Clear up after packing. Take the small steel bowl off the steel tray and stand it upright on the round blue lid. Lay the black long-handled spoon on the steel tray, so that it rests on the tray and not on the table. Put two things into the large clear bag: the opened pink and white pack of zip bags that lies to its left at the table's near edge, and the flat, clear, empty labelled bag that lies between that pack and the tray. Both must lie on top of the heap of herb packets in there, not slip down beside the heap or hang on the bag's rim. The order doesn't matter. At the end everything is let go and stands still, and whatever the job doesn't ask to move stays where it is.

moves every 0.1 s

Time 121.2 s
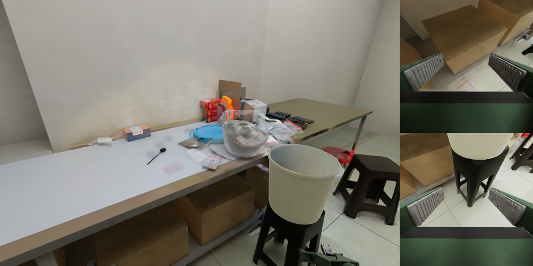C522 R615696393505567574600500493087e612648254 L399707387502567574600501497087e388650246 E500523

L501498491497501500500
L502496481495502501500
L504493467491504501500
L506491455487505501500
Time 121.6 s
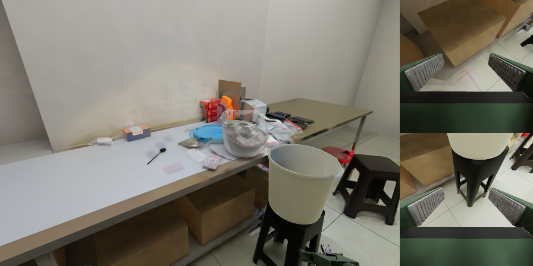C522 R615696393505567574600500493087e612648254 L400705375504575566600502492087e383650244 E500523

L506488447485506502500
L507487440483507502500
L507486440483507502500
L507485440483507502500
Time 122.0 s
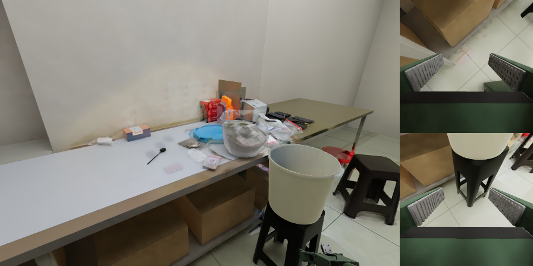C522 R615696393505567574600500493087e612648254 L401699348505590542598503482087e377648244 E500523

L507485441483507502500
L507486442484507502500
L506488452487506502500
L505490461489504501500
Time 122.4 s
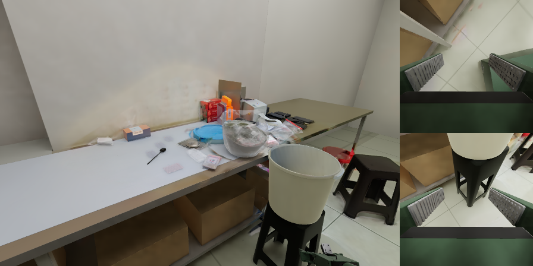C522 R615696393505567574600500493087e612648254 L403694323504598519596501472087e376648247 E500523

L504493474492503500500
L503496486496502500500e509503503
L501498494e508502500
L501500499
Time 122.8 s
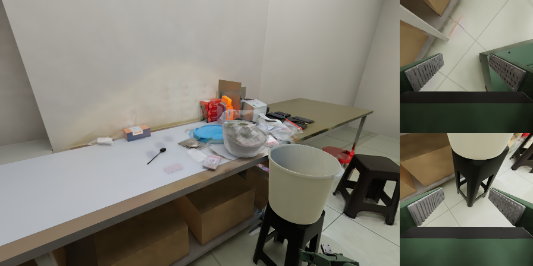C522 R615696393505567574600500493087e612648254 L403692318504599514595500470087e378648249 E500523

hold
hold
R500493500e500493500 L501493500e500493501
R500486500e500486500 L501486500e500486501
R500482500e500484500 L500483499e501485502
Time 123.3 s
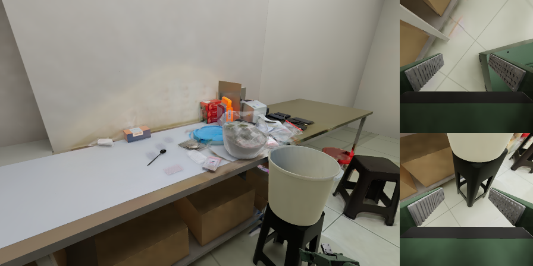C521 R615691388505567574600500492087e611643250 L403687315504599514595500469087e377644246 E500523

R500484500e500482500 L500484501e501482499
R500482500e500480500 L500482499e500480500
R500483500e500482500 L500483500e500482501
R500483500e500482500 L500483500e501482501
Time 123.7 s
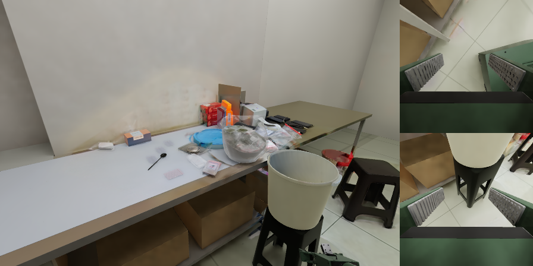C522 R613692391504567574600500494087e612643252 L402688314504599514595500470087e377644245 E500523

R500483500e500482500 L500482500e501482501
R500482500e500482500 L500482500e500482501
R500482500e500482500 L500483500e500482501
R500483500e500482500 L500483500e500482501
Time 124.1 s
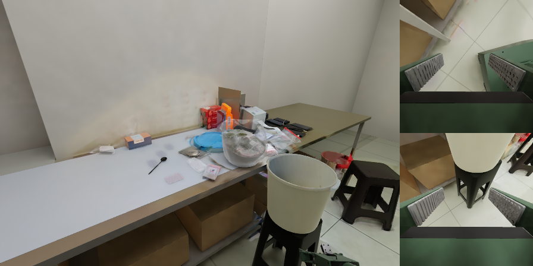C522 R618689393504567574600500494087e617641254 L408685315504599514596500471087e383642246 E500523

R500483500e500482500 L500483500e500482501
R500482500e500482500 L500482500e500482501
R500482500e500482500 L500482500e500482501
R500483500e500482500 L500483500e500482501
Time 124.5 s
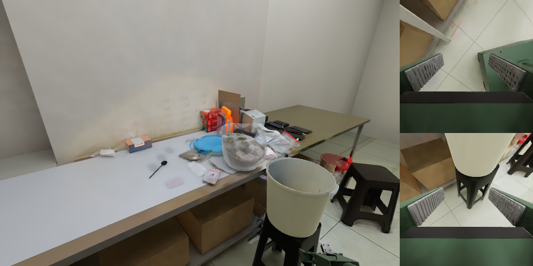C522 R613696392504567574600500494087e612648253 L402692314504599514596500471087e378649245 E500523

R500483500e500482500 L500483500e500482501
R500483500e500482500 L500482500e501482501
R500482500e500482500 L500482500e501482501
R500482500e500482500 L501483500e500482501
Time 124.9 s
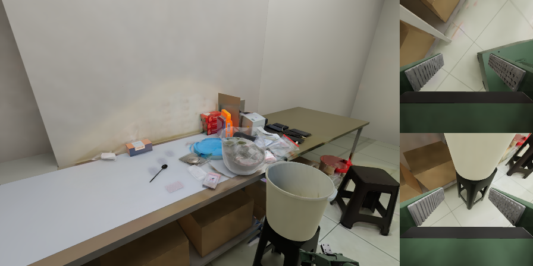C522 R613697393506567574600500492087e609648254 L401692320504599514595500469087e375649251 E500523

R500483500e500483500 L500483500e500482501
R500483500e500483500 L500482500e500482501
R500483500e500482500 L500482500e500482501
R500482500e500482500 L500483500e500482501
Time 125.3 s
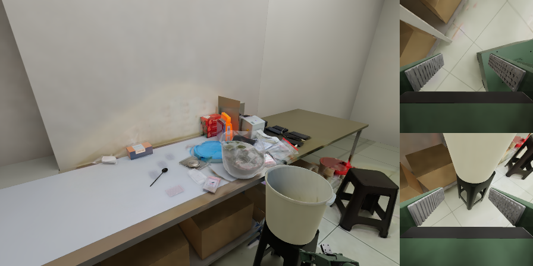C522 R616696390505567574600500492087e613647251 L404692316504599514595500469087e378648248 E500523

R500482500e500482500 L500483500e500482501
R500483500e500482500 L500483500e500482501
R500483500e500482500 L500482500e501482501
R500482500e500482500 L500482500e501482501
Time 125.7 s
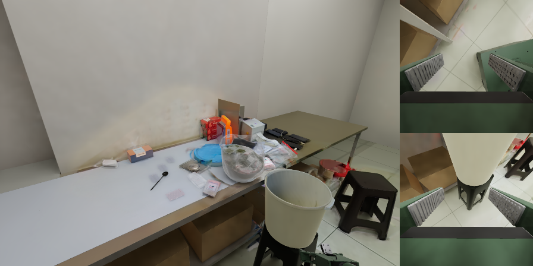C522 R617692387505567574600500493087e614644248 L405688313504599514595500469087e380645244 E500523

R500482500e500482500 L500483500e500482501
R500483500e500483500 L500483500e500482501
R500483500e500483500 L500482500e500482502
R500482500e500482500 L500482500e500482501
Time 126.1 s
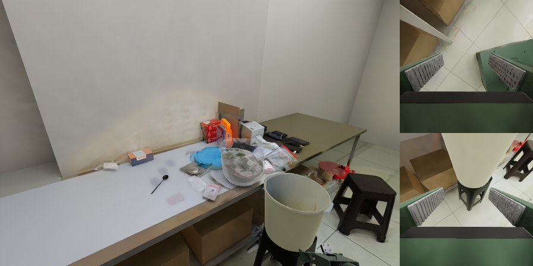C521 R618694391505567574600500492087e615645252 L406690318504599514595500469087e380646249 E500523

R500482500e500482500 L500483500e500482501
R500483500e500482500 L500483500e500482501
R500483500e500482500 L500483500e501482501
R500482500e500482500 L501482500e501482501
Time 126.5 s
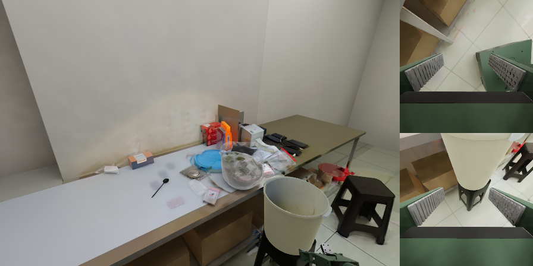C522 R617693385504567574600500494087e616645246 L406689308504599514595500470087e381646238 E500523

R500482500e500482500 L501482500e500482502
R500483500e500482500 L500483500e500482501
R500483500e499482500 L500483500e500482501
R500483500e499482500 L500482500e500482501
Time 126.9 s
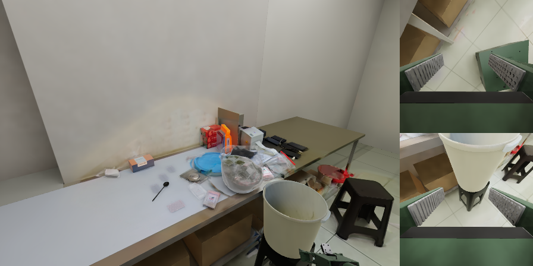C522 R617697392505567574600500492087e614648253 L405693317504599514595500469087e379649248 E500523

R500483500e500482500 L500482500e500482501
R500482500e500482500 L500483500e500482501
R500482500e500482500 L500483500e501483501
R500483500e500482500 L500482500e501483501
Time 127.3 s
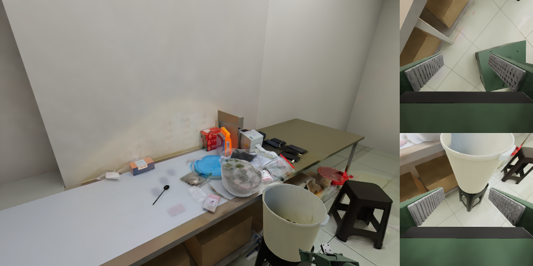C522 R614692389505567574600501493087e613643250 L403688313504599514595500470087e378644244 E500523

R500483500e500482500 L500482500e500482501
R500483500e500482500 L500483500e500482501
R500483500e500482500 L500483500e500482501
R500482500e500482500 L500482500e500482501
